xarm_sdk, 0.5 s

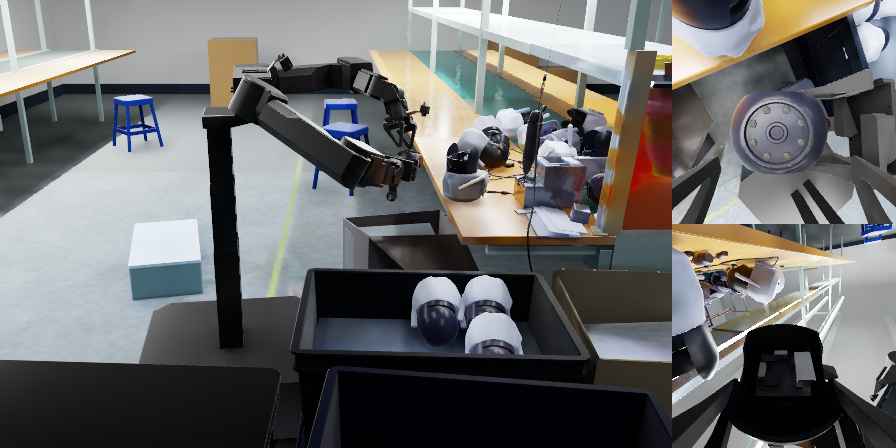R 585 -71 127, 57 82 -1, -82 57 12, 69. L 586 -32 176, 16 -41 -90, -54 -80 28, 99. Base. Camera 98 -2050 658, 12 93 -34, 99 -13 0
right.set_servo_cartesian([585.1, -70.9, 127.3, 96.6, 83.1, 151.8])
right.set_gripper_position(582)
left.set_servo_cartesian([585.8, -32.0, 175.9, 162.9, -20.3, -27.8])
left.set_gripper_position(843)
base.move(0.0, 0.0, 0.0)

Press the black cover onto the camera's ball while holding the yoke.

right.set_servo_cartesian([585.1, -70.8, 127.2, 96.4, 83.0, 151.7])
right.set_gripper_position(483)
left.set_servo_cartesian([586.6, -32.0, 159.3, 162.5, -20.6, -27.3])
left.set_gripper_position(850)
